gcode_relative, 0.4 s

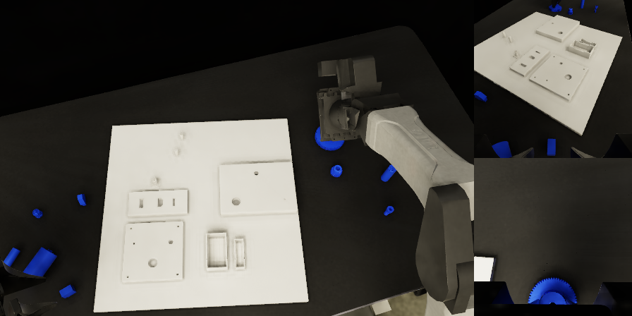R 493 -316 26, 54 -9 -84, -18 -98 0, 30. L 329 277 71, 24 -82 -52, -95 -30 3, 45. Camera 146 -5 777, 42 -12 -90, -29 -96 0

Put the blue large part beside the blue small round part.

T1 G91 G1 X0.6 Y0.0 Z-0.1 A-0.3 B0.0 C-0.2 S51.4
T2 G91 G1 X49.1 Y56.2 Z2.5 A19.2 B8.0 C19.8 S43.9
